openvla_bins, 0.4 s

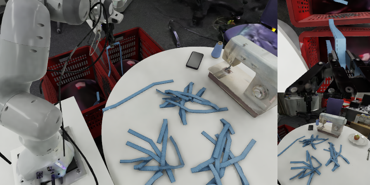R -167 -289 1165, 3 64 77, -47 -67 58, 20. Camera 843, 0 -64 -77

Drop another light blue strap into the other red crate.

132 113 126 129 128 129 0
